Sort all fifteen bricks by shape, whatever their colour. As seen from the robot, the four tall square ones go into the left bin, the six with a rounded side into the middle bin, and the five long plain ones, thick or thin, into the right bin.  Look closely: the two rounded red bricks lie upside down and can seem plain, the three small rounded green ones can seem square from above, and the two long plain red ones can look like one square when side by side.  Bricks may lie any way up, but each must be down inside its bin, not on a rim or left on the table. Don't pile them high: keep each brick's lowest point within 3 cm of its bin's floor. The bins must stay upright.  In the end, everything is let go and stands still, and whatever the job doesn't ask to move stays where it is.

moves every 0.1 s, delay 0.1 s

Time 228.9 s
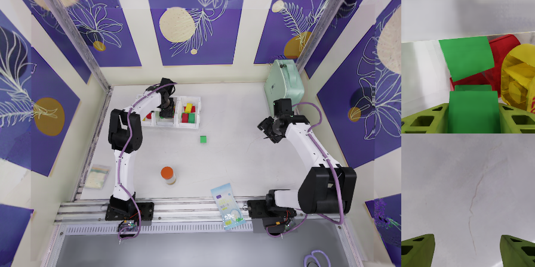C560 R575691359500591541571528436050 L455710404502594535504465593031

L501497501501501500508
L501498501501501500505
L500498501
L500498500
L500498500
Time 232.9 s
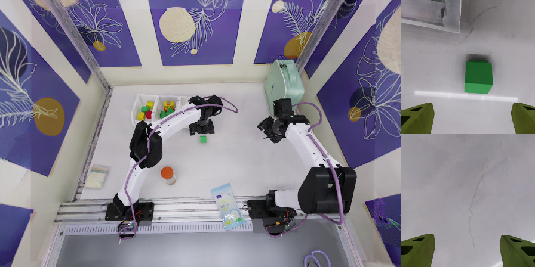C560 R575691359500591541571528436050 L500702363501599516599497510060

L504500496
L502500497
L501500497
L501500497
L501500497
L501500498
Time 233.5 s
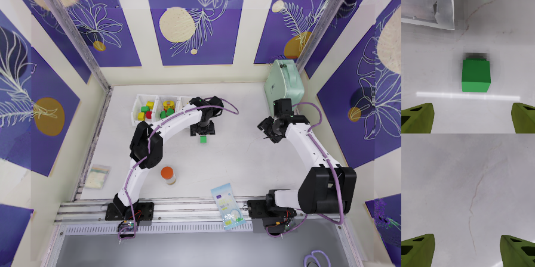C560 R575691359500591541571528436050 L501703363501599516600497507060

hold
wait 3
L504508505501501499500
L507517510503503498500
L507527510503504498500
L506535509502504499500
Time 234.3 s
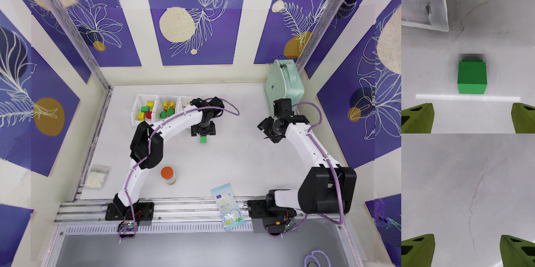C560 R575691359500591541571528436050 L502704363503598518600496505060

L504538507
L504539507
L502530504500500500500
L501520503499500500500
L500510502498500501500
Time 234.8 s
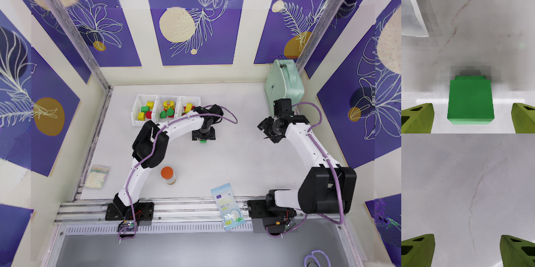C560 R575691359500591541571528436050 L503716364503598518600497502060

L498507500
L497507500
L498506501
L498505501
L498505501
L498505501
L498505501
L499505501498499501493
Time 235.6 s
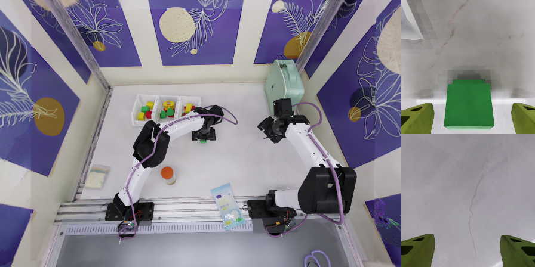C560 R575691359500591541571528436050 L503717364502598518600497502060

L499504500499499501493
L501500500499499500486
L501496501500499499486
L501496501500499499486
L500497499500499500486
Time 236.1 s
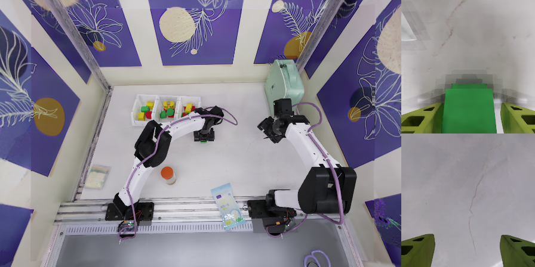C560 R575691359500591541571528436050 L503719364502599517600498502040

L500498499499499500486
L500498499499499500486
L500499499500500500486
L499501499499500500493
L499502498499500500493
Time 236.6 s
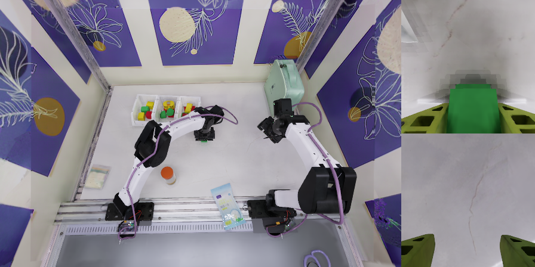C560 R575691359500591541571528436050 L503718364502599517600498502031

L499487498499500500493
L499473498
L500459499
L501451500
L495449500
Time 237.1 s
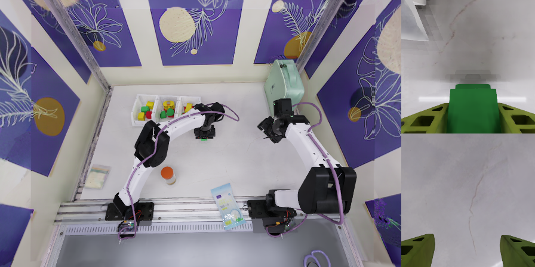C560 R575691359500591541571528436050 L504711364501599517600498502031

L488450500
L477456505499501500490
L468461510500501499490
L462464514
L463459516503504497490
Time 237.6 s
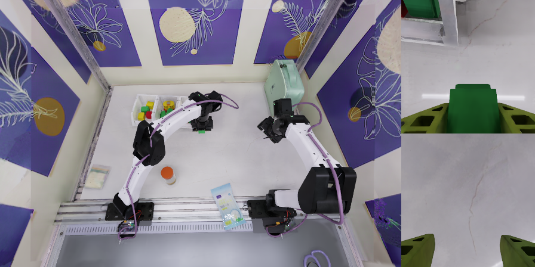C560 R575691359500591541571528436050 L498700368500599516600500504031

L465455517504505496490
L468453517505506495490
L468455518505507494490
L468457518505507495490
L467457517506507495490
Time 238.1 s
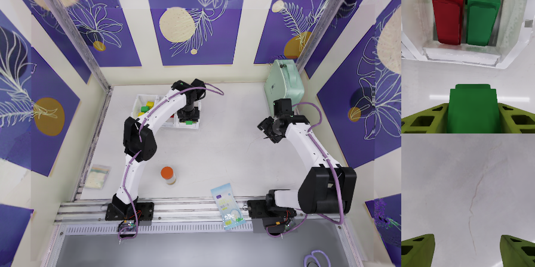C560 R575691359500591541571528436050 L483692376500599516600500504031

L468457518506507495490
L467461517505507495490
L467465518505507496490
L467479517503507497490
L468492516501507498490
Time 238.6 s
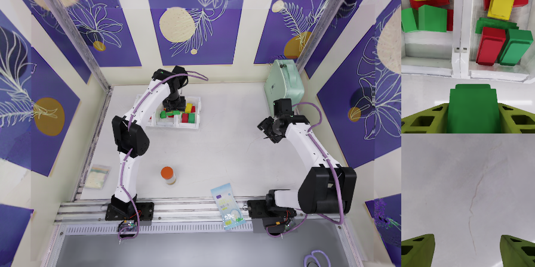C560 R575691359500591541571528436050 L468684385502598519600497501031

L472503515499507498490
L478509515499506498490
L484513513498506499490
L493511509499506499490
L496508509500505498490
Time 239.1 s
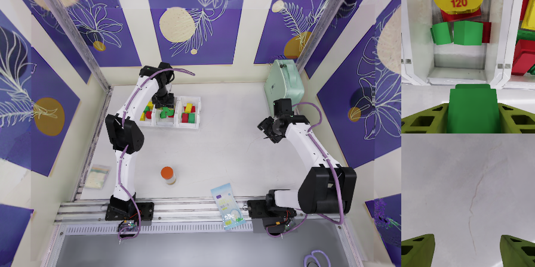C560 R575691359500591541571528436050 L456686390502599516600498499031

L496505509500504497490
L494506510500504497490
L493507511500503498490
L494506509500503498490
L496505508500503498490
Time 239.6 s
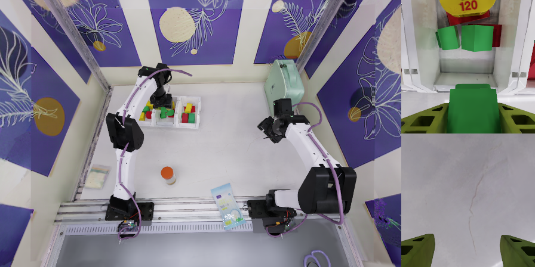C560 R575691359500591541571528436050 L453689392502599514600499497031

L497504507500503498490
L496504507500503498490
L498503505500503498490
L499502503500503498490
L501500503500502497490
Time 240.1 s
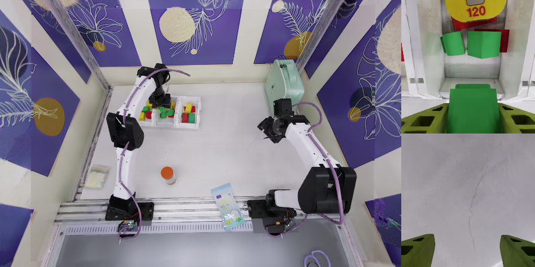C560 R575691359500591541571528436050 L451691393501599514600499496031

L502500502500502497490
L502500503500502497490
L501500502500502498490
L501500502
hold
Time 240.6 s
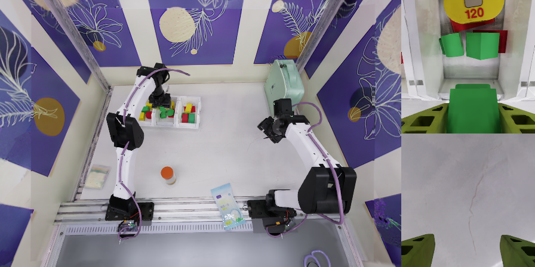C560 R575691359500591541571528436050 L451690394503599514600498495031

hold
hold
hold
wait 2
L500512500
L500524499500501500490
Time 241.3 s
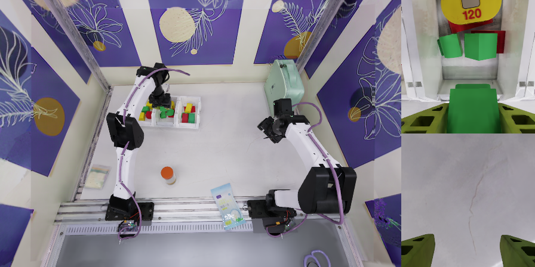C560 R575691359500591541571528436050 L452691394504599514600497494031

L500535499
L501531503502501499490
L503521510506500498490
L504519513508500498490
L503523510507500499490
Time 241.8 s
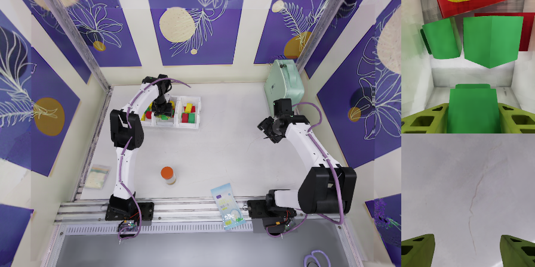C560 R575691359500591541571528436050 L451707391502600506600498494031

L502527508505500499490
L503518508505500499490
L503511508505500499490
L502507506504500499490
L501506503
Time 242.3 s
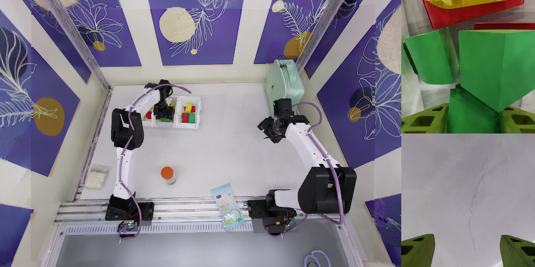C560 R575691359500591541571528436050 L451714392503600508600498493031

L501505501502500500514
L501504501501500500508
L501504500501500500505
L501504500
L501504500
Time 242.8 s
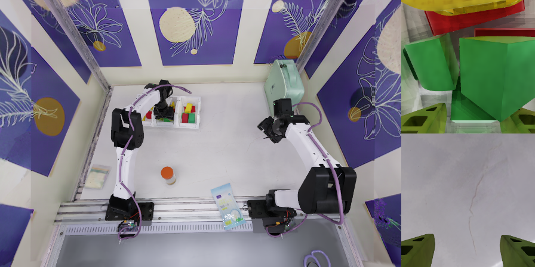C560 R575691359500591541571528436050 L451715393503599510600497493039

hold
L501498501
L501484500
L501470499
L501457501
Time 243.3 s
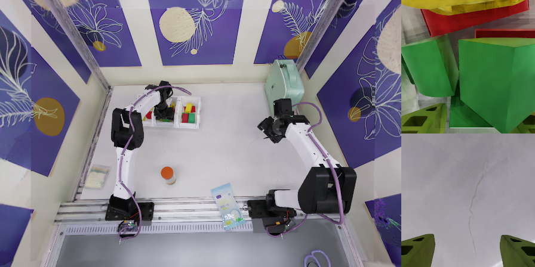C560 R575691359500591541571528436050 L451716393503599510600497493039

L501446501
L500445497
L498449490498500501500
L497453487498500501500
L496457486499500501500
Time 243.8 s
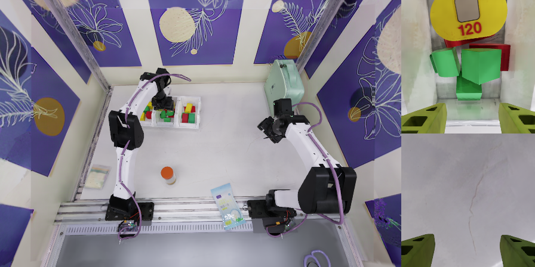C560 R575691359500591541571528436050 L453697397505599516600496493039

L496457487501500500526
L497454489505500499526
L497462491504500499514
L497466492504500499500
L498469493504500499500
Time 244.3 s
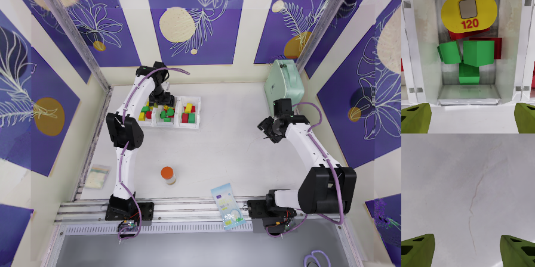C560 R575691359500591541571528436050 L452689396505598517600496493064

L498472494504500499500
L498472494504500499500
L498472495504500499500
L498474496504500499500
L499482498503500500500
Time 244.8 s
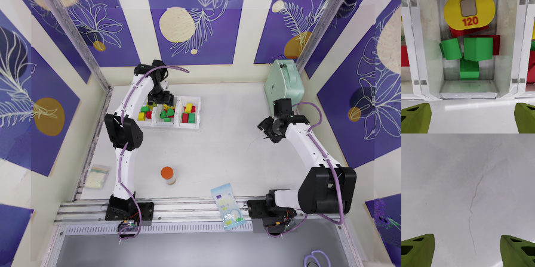C560 R575691359500591541571528436050 L452685395506598519600495493064

L499494498
L499504499
L499507500
L500506501
L500506501
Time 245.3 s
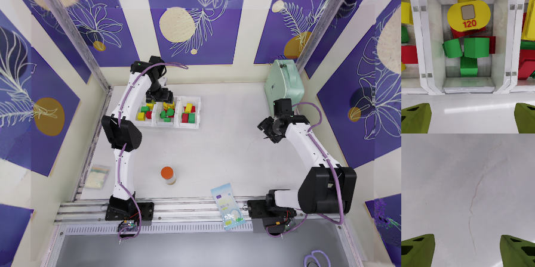C560 R575691359500591541571528436050 L452680394506597521600495493064

L499506501
L500506501
L500506501
L500506501
L500506501
L500506501
L500506501
L500506501
L500506500
L500505500
L500505500
L500504501
L500503500
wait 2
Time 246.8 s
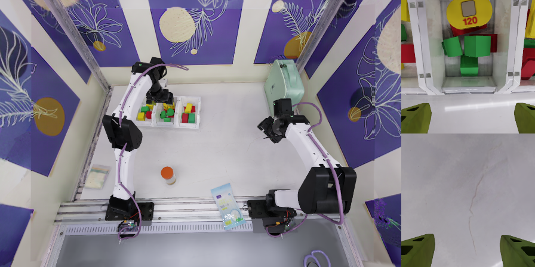C560 R575691359500591541571528436050 L452682394506598519600495493064

done
